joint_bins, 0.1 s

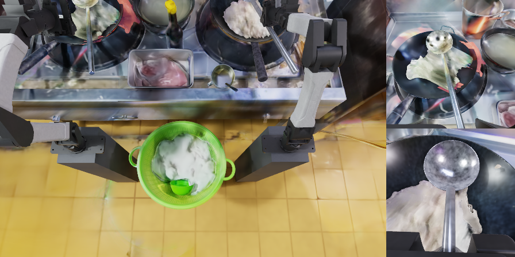R joints 2 125 83 4 -14 -11, 556 -350 101, 76 27 -59, 33 -94 0, 16. L joints -1 72 72 -40 1 1, 342 396 304, 77 -2 -64, -2 -100 0, 73. Camera -225 -29 985, 30 -1 -95, -1 -100 1

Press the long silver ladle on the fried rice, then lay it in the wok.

129 122 130 122 128 127 0 128 128 128 128 128 128 251
